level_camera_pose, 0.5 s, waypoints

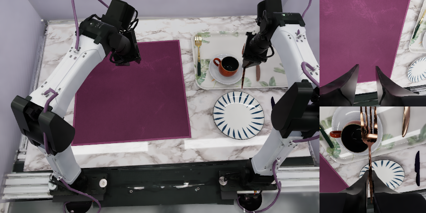R 315 685 437, 5 96 28, 96 3 -26, 6. L -102 633 421, 14 88 46, 96 -23 15, 35. Camera 839, -1 93 36, 100 1 0
R579671359505596528596503474006 L475658355514588546596477515035

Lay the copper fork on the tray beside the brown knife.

R596690390505588547599501488000
